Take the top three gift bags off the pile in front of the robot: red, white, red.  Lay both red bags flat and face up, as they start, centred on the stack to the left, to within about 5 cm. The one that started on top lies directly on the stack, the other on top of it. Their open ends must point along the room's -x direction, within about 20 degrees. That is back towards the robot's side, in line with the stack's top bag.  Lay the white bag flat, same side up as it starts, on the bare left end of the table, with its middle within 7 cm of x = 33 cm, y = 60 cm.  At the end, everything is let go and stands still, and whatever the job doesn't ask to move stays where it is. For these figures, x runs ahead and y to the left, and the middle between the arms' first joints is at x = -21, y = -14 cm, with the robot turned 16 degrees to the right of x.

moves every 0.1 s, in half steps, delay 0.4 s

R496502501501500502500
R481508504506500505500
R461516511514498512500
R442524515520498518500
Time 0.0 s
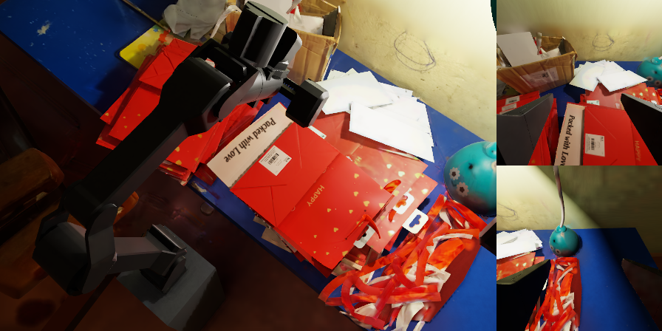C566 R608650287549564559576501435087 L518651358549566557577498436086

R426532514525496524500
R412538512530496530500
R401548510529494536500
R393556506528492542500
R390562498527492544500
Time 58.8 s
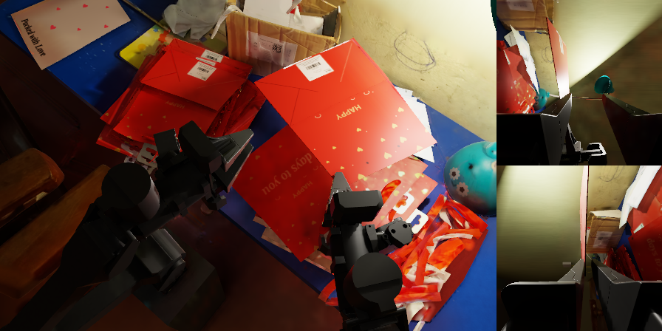C566 R536651316496506600502600494006 L502641323578501562501400501039

R498500501498500388494
R498500501500500388494
R498500501500498388494
R500500500498500388494
R502500499498502388494
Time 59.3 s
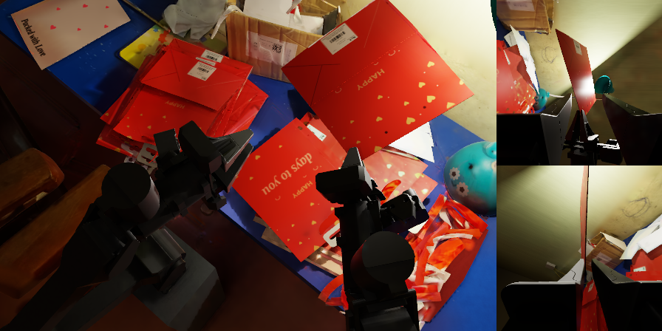C566 R539642320502503600555583497006 L502641323578501562501400501039

R500498500499500387494
R502502499498500388494
R500498500499500390494
R500498500499500390494
R500498500500500388494
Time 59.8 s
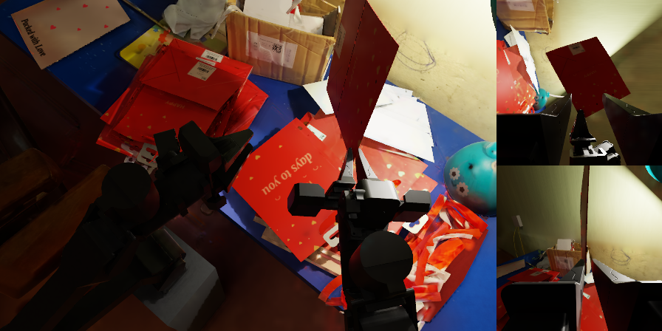C566 R539643320502502600600501498006 L502641323578501562501400501039

R500498500499500387494
R500500500498500388494
R500500500498500388494
R500500500499500434494
R500500500499500478494
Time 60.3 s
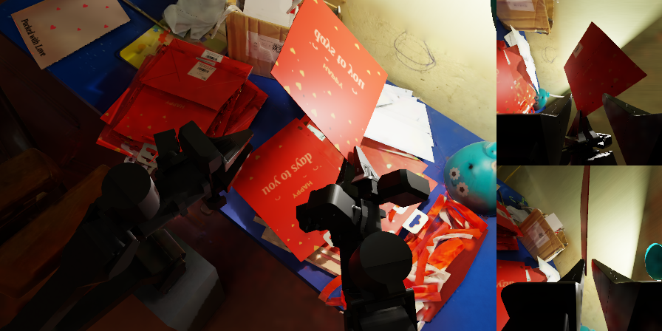C566 R539643320502502600556417501006 L502641323578501562501400501039

hold
hold
hold
hold
L507502507500500500506
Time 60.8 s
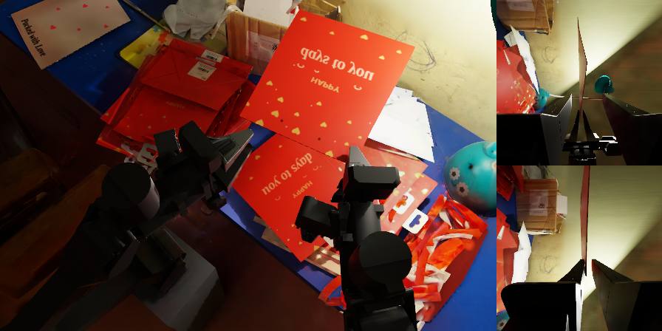C566 R539643320502503600501400503006 L502641323578501562501400501039

L517504513500500500506
L519506516500500500505
L516502515
L517506513
L515504511
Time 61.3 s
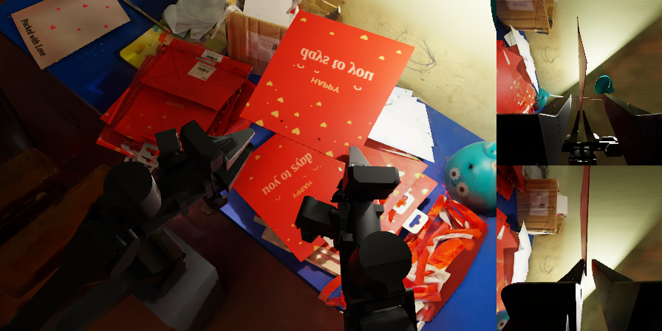C566 R539643320502503600501400503006 L503642324579501562501400501043

L513502511
L511504512
L509504509
L510504507
L507502507
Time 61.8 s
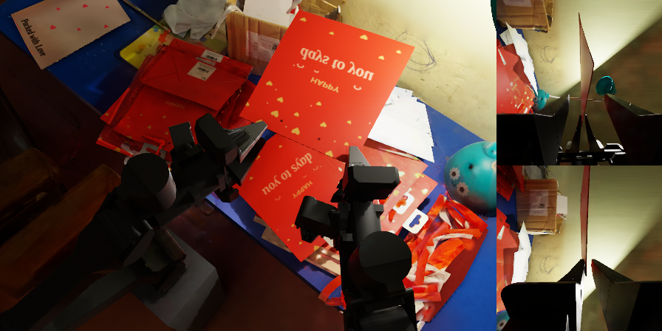C566 R539643320502503600501400503006 L507643327579501562501400501045

L507502507
L507502507
L507502507
L507502507
L504502505
